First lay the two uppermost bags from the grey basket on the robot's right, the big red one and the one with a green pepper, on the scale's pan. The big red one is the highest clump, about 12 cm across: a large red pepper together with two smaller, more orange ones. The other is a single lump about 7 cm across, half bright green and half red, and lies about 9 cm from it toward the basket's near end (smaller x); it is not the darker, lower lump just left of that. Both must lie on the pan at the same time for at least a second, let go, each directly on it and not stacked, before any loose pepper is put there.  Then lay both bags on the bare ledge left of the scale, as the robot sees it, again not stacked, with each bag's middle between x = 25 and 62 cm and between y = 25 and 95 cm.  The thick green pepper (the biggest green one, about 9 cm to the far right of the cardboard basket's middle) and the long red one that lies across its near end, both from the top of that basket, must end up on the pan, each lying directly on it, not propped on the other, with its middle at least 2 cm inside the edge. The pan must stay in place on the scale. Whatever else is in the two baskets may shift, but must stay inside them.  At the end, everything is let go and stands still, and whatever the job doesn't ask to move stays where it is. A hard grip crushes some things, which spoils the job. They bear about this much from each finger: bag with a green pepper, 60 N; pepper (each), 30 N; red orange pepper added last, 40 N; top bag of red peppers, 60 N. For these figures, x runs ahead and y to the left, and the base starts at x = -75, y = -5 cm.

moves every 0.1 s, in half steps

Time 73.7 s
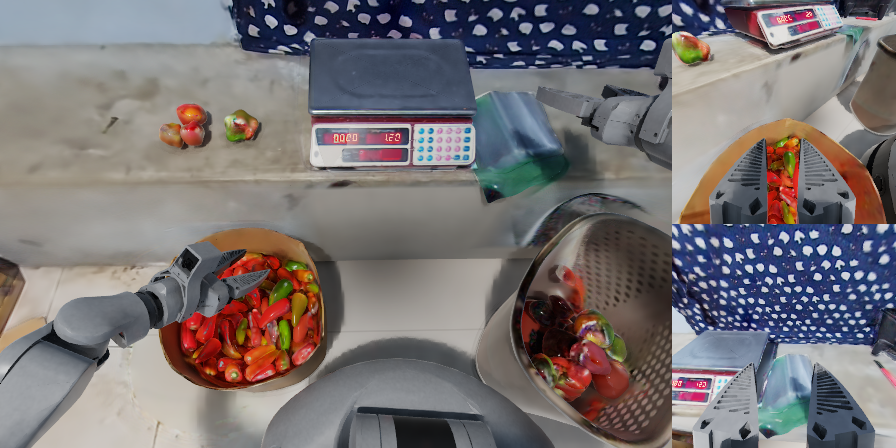C562 R595608369493553584600503507101e634599234 L455681317543572555577503437059e403583196 E500536

L494560458496514500500
L492552464496512500500
L490552466496514500500
L488558467498516502500
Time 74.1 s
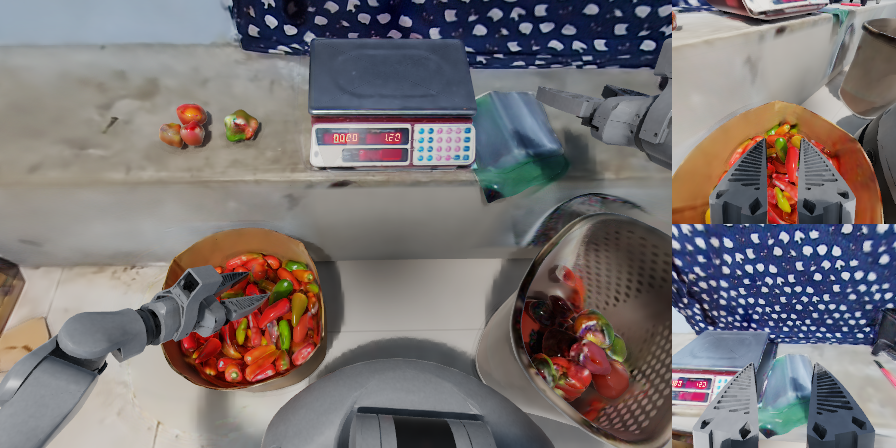C562 R595608369493553584600503507101e634599234 L453693309548574548571500429059e404586196 E500536

L487548477500514502500e506524506
L489550477498514502500e508530508
L491552478498512502500
L491544484500510502500
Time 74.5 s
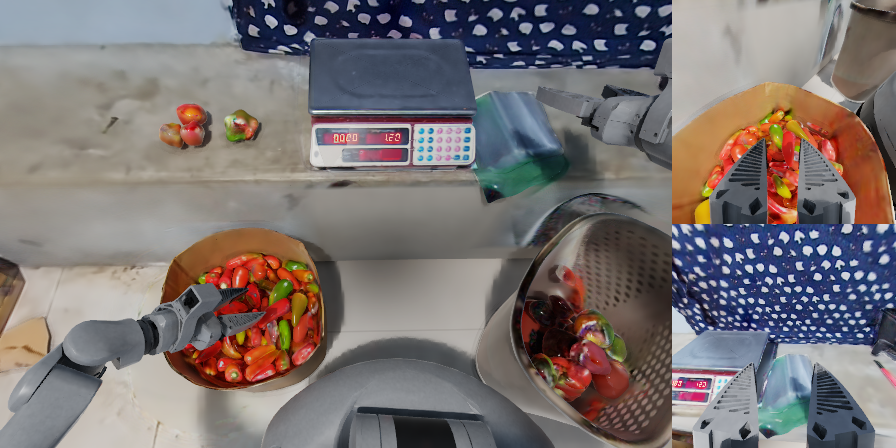C562 R595608369493553584600503507101e634599234 L451704303550575542563501423059e406591198 E500536

L496528492500508500500
L496522494500506500500
L496522494500506502500
L497522490500506502500
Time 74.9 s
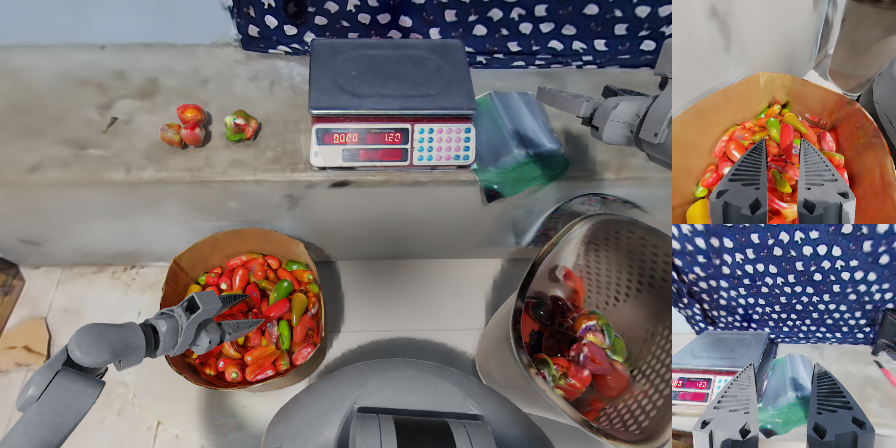C562 R595608369493553584600503507101e634599234 L450710302552576539560501420059e407594200 E500536

L498516494500506500500
L500514492
L498510496
L500512494500504500500
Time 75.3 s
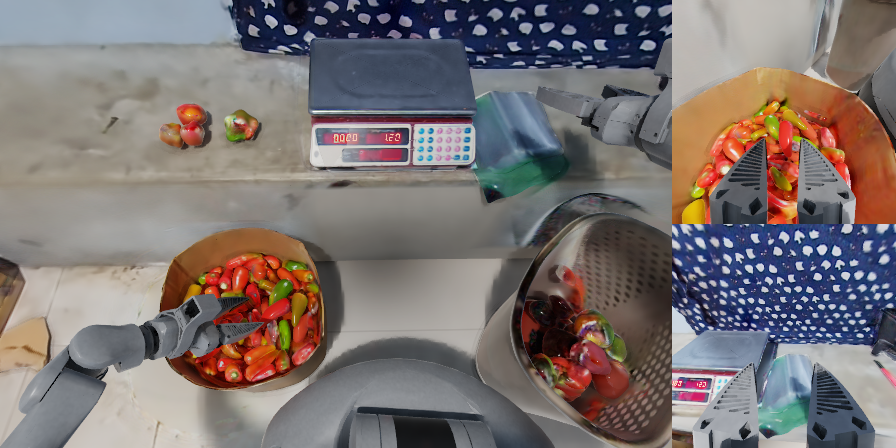C562 R595608369493553584600503507101e634599234 L449712300552576538558501419059e408595201 E500536

L500512494
L500510496500504502500
L500510494
L502506496
